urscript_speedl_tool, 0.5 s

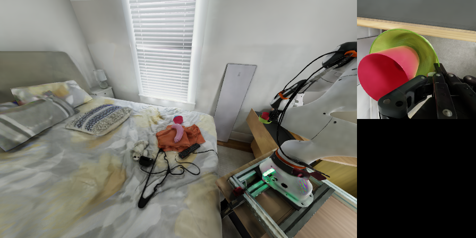R 912 563 839, 5 97 26, -16 26 -95, 3. Camera 693, 2 56 83, 100 -3 0

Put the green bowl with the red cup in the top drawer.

speedl(in_tool([0.122, -0.021, 0.017, 0.01, 0.05, 0.16]), a=5)
rq_move(255)
